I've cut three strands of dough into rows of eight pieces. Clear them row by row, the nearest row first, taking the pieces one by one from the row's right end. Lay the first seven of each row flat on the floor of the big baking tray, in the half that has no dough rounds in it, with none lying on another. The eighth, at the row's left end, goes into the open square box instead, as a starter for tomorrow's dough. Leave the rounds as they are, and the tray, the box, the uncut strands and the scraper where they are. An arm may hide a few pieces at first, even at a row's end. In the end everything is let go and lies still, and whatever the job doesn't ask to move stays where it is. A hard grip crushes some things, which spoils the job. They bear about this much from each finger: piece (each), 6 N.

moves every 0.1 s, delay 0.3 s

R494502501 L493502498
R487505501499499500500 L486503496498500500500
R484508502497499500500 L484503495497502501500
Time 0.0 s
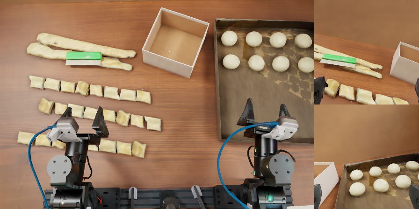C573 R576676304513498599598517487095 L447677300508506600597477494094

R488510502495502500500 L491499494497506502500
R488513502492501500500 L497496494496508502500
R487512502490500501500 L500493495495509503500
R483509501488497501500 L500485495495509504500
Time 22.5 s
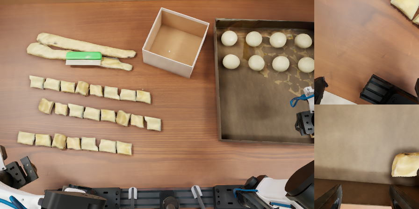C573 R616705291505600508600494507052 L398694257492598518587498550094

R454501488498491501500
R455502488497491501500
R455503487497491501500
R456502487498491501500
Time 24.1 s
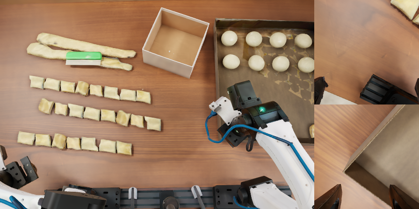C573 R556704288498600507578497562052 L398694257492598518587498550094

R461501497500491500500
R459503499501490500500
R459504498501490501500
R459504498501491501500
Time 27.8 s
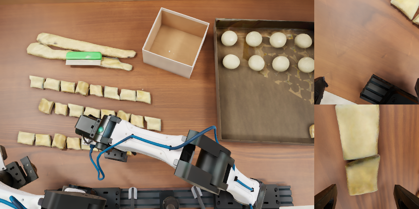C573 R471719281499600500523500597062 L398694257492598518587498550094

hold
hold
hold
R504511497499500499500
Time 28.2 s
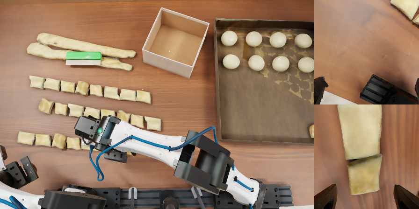C573 R471719281500600500524500597062 L398694257492598518587498550094

R507522495498501498500
R509527494498502497500
R511529494498502496500
R509522495499501497495
R508516496499500498495
R504507499500500500495
R500501501500500501495
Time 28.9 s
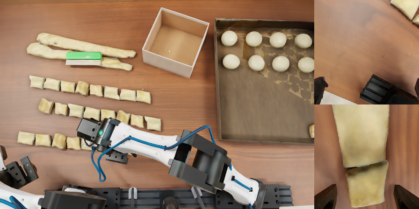C573 R471725280501600499525501597061 L398694257492598518587498550094

R501501500500500501495
R501501500500500501495
R501501500500500500495
R501501501500500500495
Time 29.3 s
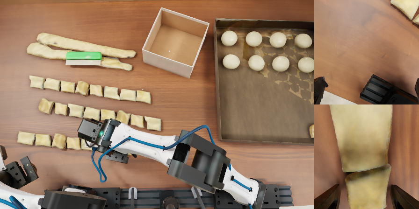C573 R471726280500600499525501597054 L398694257492598518587498550094

R501501501500500501495
R501501501500500501495
R502501500500500500495
R504501500500500499495
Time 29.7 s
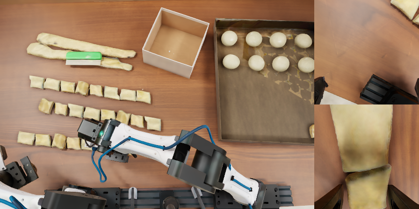C573 R471726280500600499525501597047 L398694257492598518587498550094

R504501500500500499495
R503500500500500499495
R502499500
hold
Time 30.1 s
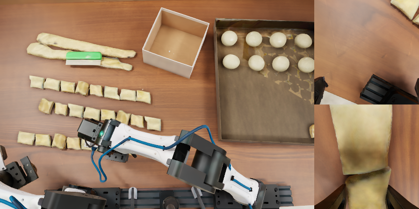C573 R471726280499600499525501597040 L398694257492598518587498550094

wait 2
R502492500500500501500
R502485501
R501475501501501503500
R498464501502500506500
R495466502503500507500
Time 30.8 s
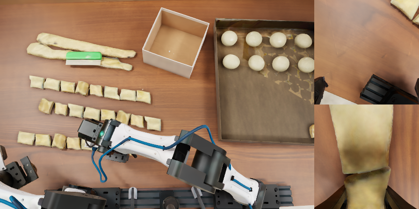C573 R471726280500600499525501597038 L398694257492598518587498550094

R495475501502500506500
R498486501501500503500
R499492500
R499492500
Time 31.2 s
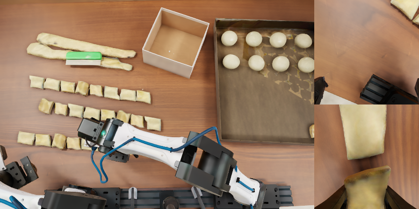C573 R471720280497600500525501597038 L398694257492598518587498550094

R498492500
R498492501
R498492501
R498494501
R498496500
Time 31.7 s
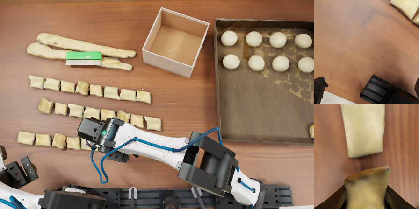C573 R472719280497600500525501597038 L398694257492598518587498550094

R498498500
hold
hold
R504499502
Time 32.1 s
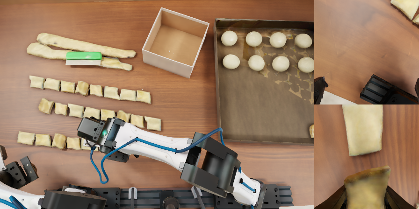C573 R471717280495600501525501597038 L398694257492598518587498550094

R509498503
R518497505500501500500
R526497508
R532497512500503500500
R536497513500504500500
R539496513500505500500
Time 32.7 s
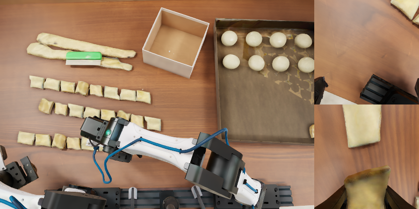C573 R475716280496600500526501597038 L398694257492598518587498550094

R539497513500505500500
R539497512500506500500
R540498512500507500500
R540498512500507500500
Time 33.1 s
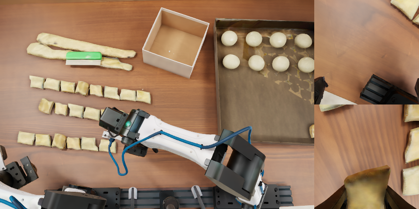C573 R488713284496600501532501595038 L398694257492598518587498550094

R540498512500508500500
R539498512500508500500
R540499512500508499500
R540499511499509499500
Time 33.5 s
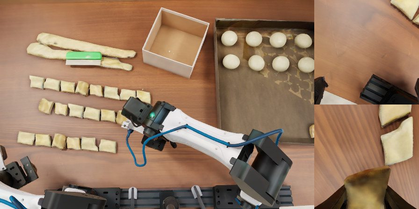C573 R501710288496600501542501591038 L398694257492598518587498550094

R541499510499509499500
R542499510499509499500
R543500509498509498500
R543500508498510498500
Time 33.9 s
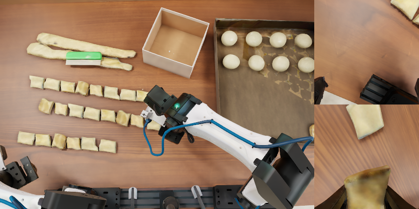C573 R514708293495600503553500585038 L398694257492598518587498550094

R542500508497510498500
R542500507497510498500
R542501508498510499500
R542502507498510499500
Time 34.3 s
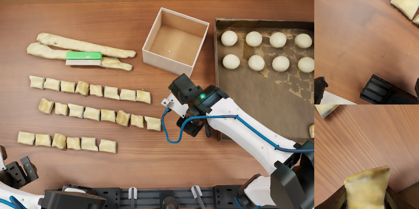C573 R528705297495600504564500577038 L398694257492598518587498550094

R542503507497510499500
R541505507497510498500
R541506506496510499500
R541506506496510499500
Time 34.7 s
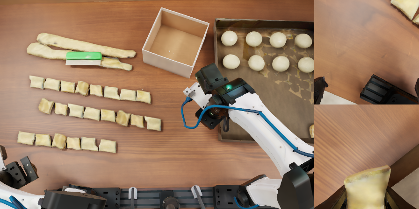C573 R543703301496600505575500566038 L398694257492598518587498550094

R541506507497510499500
R540508508497509499500
R540509510497510499500
R540511512497510500500
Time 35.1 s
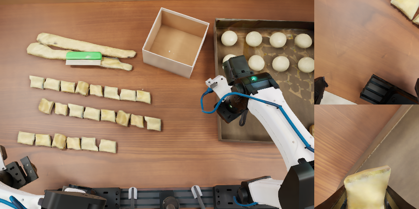C573 R557703304497600504585500553037 L398694257492598518587498550094

R540512514497510500500
R540511517498509500500
R539510519499509500500
R540510519500509500500
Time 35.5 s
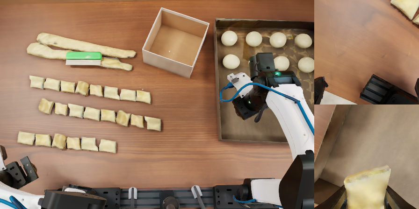C573 R573705305498600502592501538037 L398694257492598518587498550094

R541511519500509500500
R541511519499509500500
R541512519499509500500
R542512518499508500500
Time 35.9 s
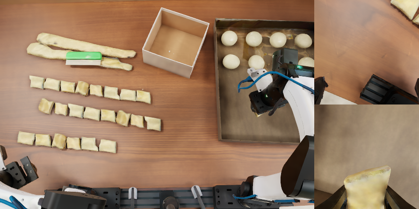C573 R584706309499600501596501527037 L398694257492598518587498550094

R543512518499508500500
R543513518499508500500
R543513517499508500500
R542514515498507500500
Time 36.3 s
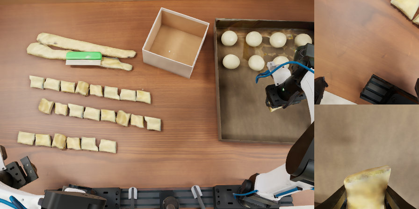C573 R598708313499600501599501515037 L398694257492598518587498550094

R543514515498507500500
R543515514498506501500
R543516512498506501500
R543516512498505501500
